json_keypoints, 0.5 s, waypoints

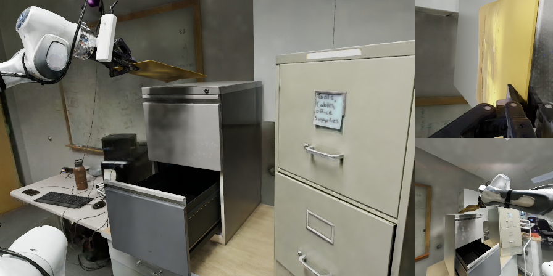R 515 190 766, 93 -11 -36, -37 -6 -93, 13. Camera -174 -560 735, 81 54 -23, 55 -83 -5
{"arm": {"points": [403.5, 203.4, 809.4, 520.7, 190.8, 781.3, 508.7, 188.9, 751.1]}}

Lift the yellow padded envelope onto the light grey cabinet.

{"arm": {"points": [489.0, 173.9, 791.8, 605.5, 171.8, 761.5, 598.8, 171.3, 742.5]}}
